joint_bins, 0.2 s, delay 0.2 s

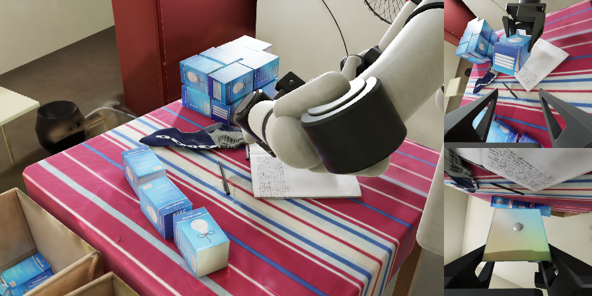R joints -76 51 -118 -96 -129 37 -1, 366 -76 152, 46 80 -39, -89 42 -18, 66. L joints -53 78 -72 -129 17 -1 -28, 357 72 203, 22 -72 -66, -93 6 -37, 74. Camera -67 836 755, 47 -68 -56, -82 -57 0

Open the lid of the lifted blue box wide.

122 124 117 132 130 137 127 177 131 126 129 130 128 123 131 210
